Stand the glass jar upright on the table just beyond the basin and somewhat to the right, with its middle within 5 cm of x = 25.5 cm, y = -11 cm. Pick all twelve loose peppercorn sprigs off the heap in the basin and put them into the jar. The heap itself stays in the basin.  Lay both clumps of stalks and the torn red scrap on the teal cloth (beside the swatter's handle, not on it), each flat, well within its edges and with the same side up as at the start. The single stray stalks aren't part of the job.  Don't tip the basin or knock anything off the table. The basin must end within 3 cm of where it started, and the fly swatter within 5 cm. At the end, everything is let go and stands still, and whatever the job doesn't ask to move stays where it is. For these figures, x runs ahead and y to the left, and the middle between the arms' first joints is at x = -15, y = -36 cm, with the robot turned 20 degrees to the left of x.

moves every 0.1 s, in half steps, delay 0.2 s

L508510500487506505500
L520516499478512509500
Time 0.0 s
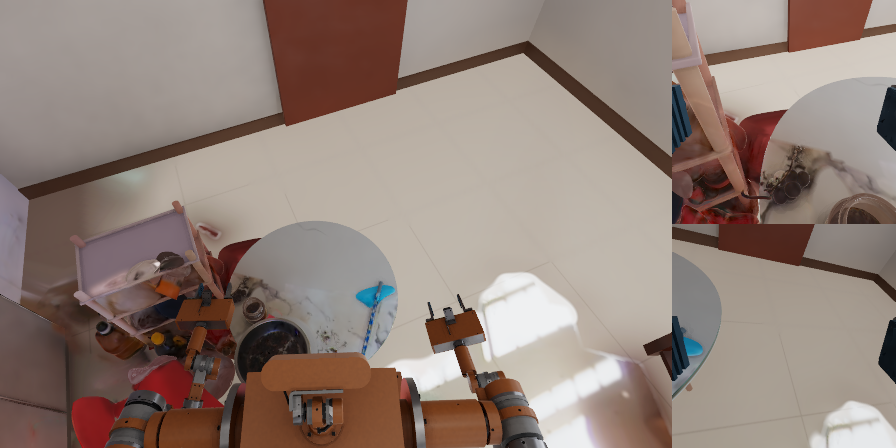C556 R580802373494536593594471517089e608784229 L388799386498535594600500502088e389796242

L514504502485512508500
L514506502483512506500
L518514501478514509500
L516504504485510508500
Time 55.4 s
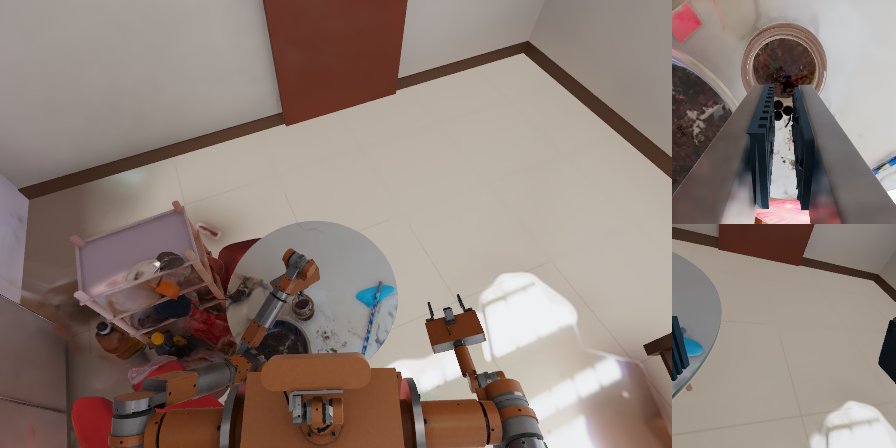C556 R580802373494536593594471517089e608784229 L458819386500600501585500553008e428778320

L502530504e493504499
L503596508e477516489
L500642503e467524483
L490620493e471520487
L490552493e489508495
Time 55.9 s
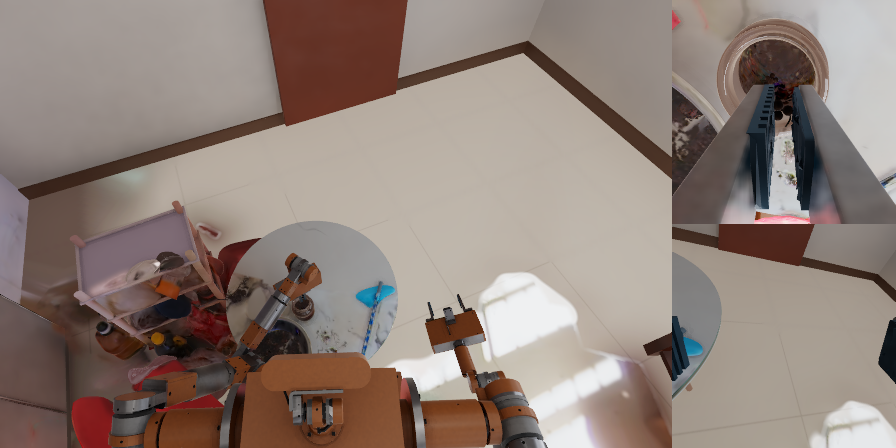C556 R580802373494536593594471517089e608784229 L459833387501600501585499553008e426780319

L497508497
hold
hold
hold
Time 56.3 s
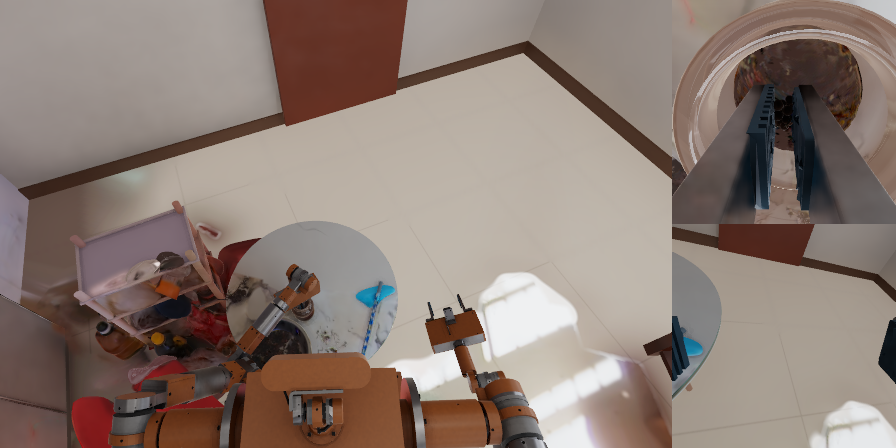C556 R580802373494536593594471517089e608784229 L456845385499600499585501553008e422783316

hold
L500500500499500499512
L500500500499500499512
L500456500500500500506
L500412500
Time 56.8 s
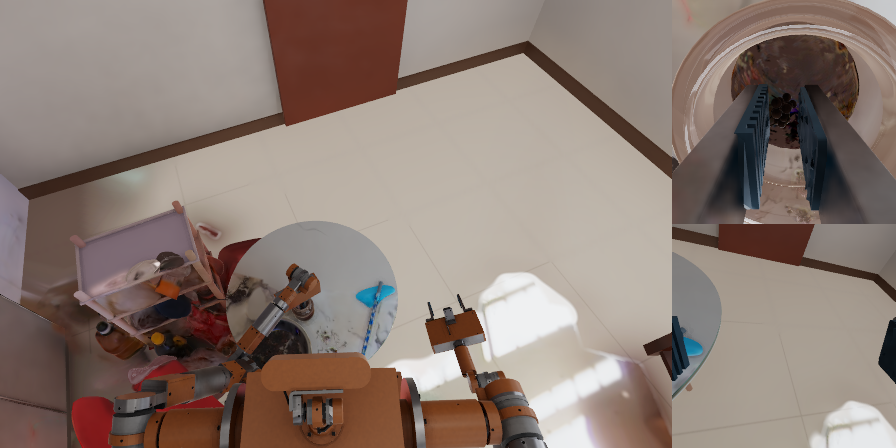C556 R580802373494536593594471517089e608784229 L457845385499600499585501553016e422783317

L488428486
L472456465
L469466454
L466466454
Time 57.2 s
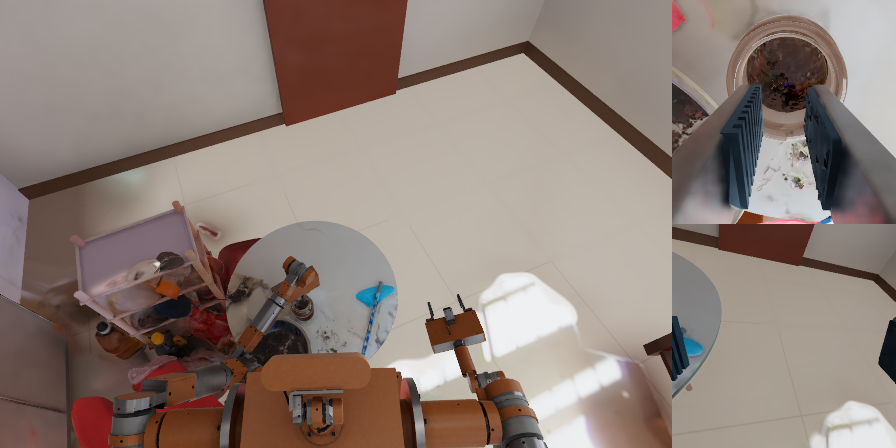C556 R580802373494536593594471517089e608784229 L456830383500600500585499553019e423782317

L482480475
L496498496
hold
hold
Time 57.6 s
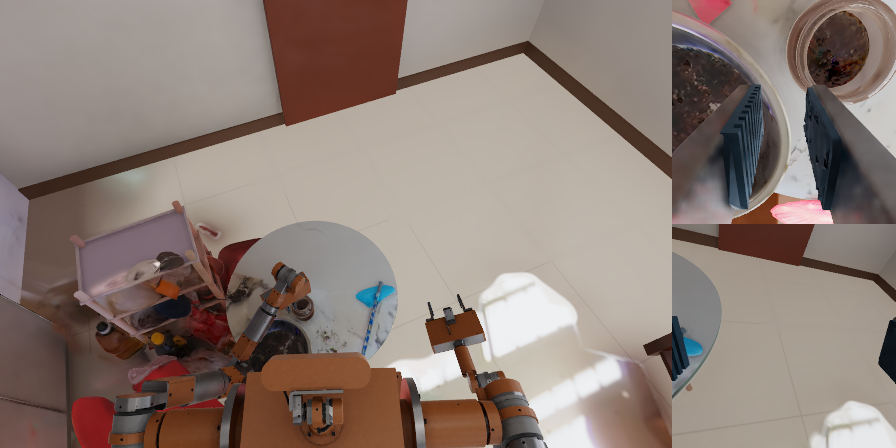C556 R580802373494536593594471517089e608784229 L450824376500600499584500554019e421785313

L499504499e500500500
L497510494499508499500e496504496
L493516490497516500500e491506492
L487522488496522499500e486510489
L484528482497528497500e481514482
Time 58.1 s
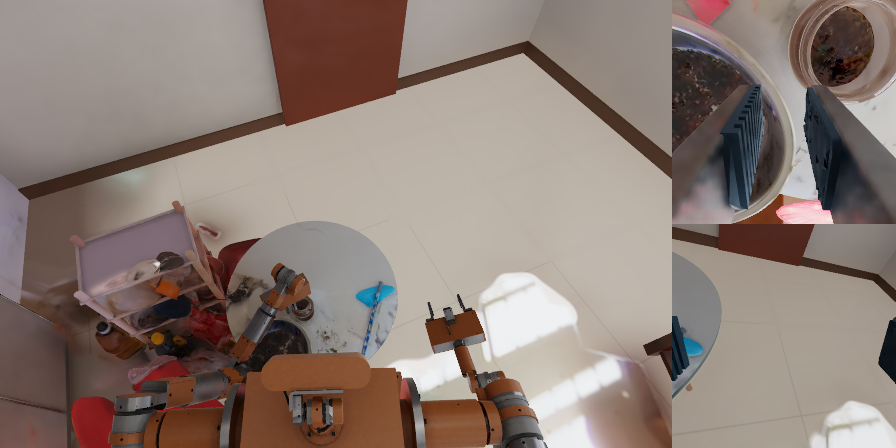C556 R580802373494536593594471517089e608784229 L449826375500600499587500550019e420786312

L480534478497534497500e477516478
L478540474496538496500e474516475
L477542472496540496500e472518474
L472544468496544496500e471518473
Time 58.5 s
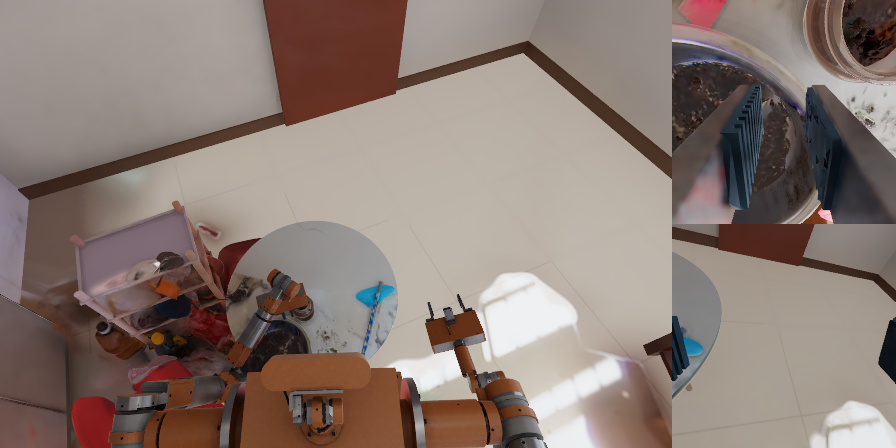C556 R580802373494536593594471517089e608784229 L446832371502600496596499527019e416789308

L472544465496546496500e468518470
L471544464494546495500e468516470
L471544464496546493500e468516467
L471542464497544494500e466514466
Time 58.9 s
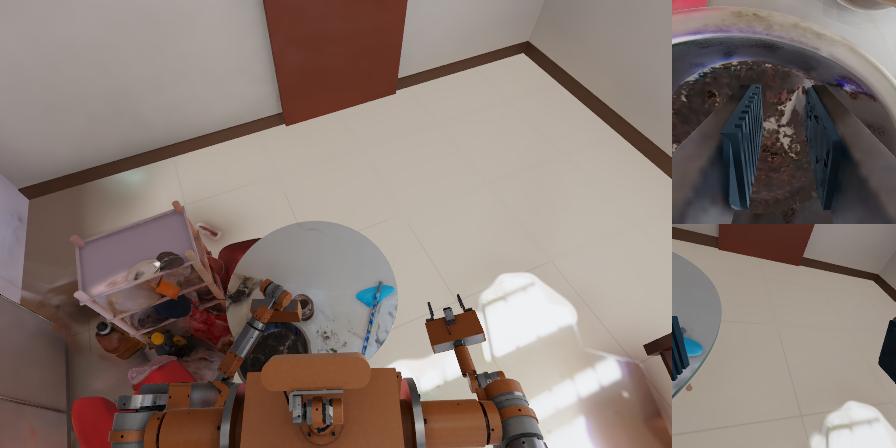C556 R580802373494536593594471517089e608784229 L441842365503600492600496492019e409793302

L472538463497544494500e468514467
L474534464498542493500e471512467
L475532465498538493500e474510470
L478528468497534494500e475508474
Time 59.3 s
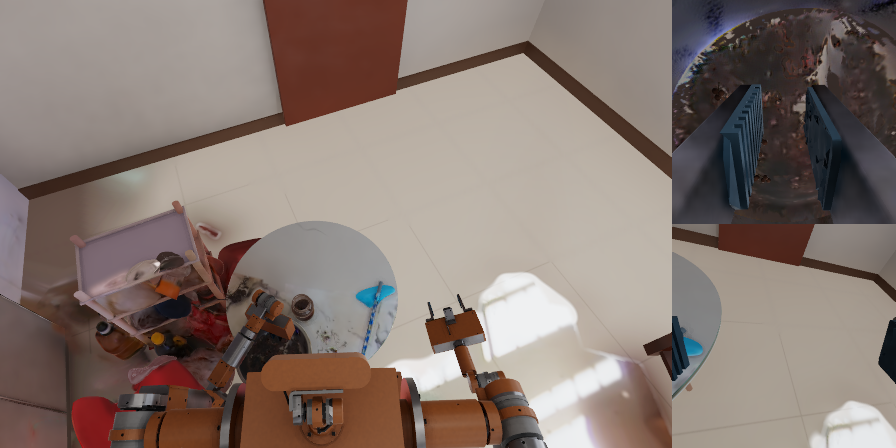C556 R580802373494536593594471517089e608784229 L435850357505599489590490458019e403796295

L481524474498528496500e478506479
L484518479498522496500e484504482
L488514483498516496500e490502488
L494508492500510497500e493502493
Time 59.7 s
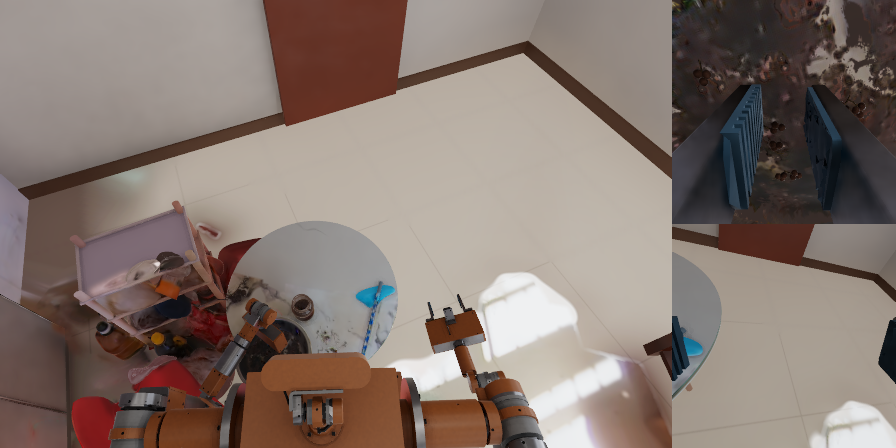C556 R580802373494536593594471517089e608784229 L431856351507599486577486438019e398797290

L497502497e496500499
hold
hold
hold
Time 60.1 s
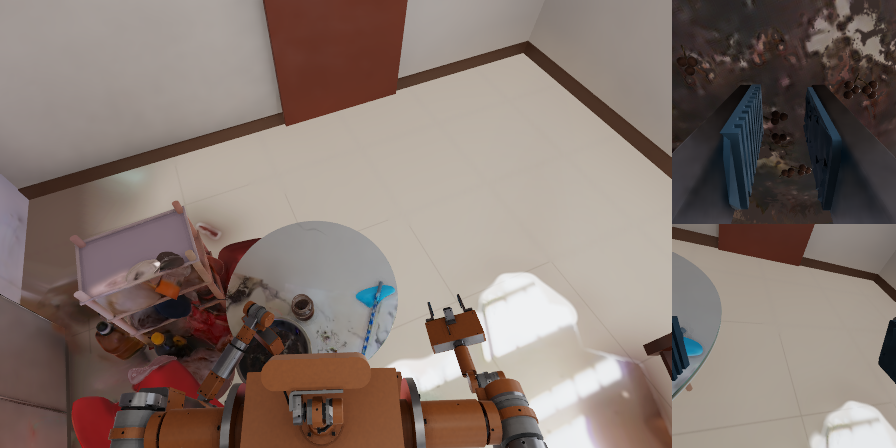C556 R580802373494536593594471517089e608784229 L430858349507599486573485433019e396798288

hold
L499504499
L497506497
L494506497
L494506497501500499500
L497508497
L498508496
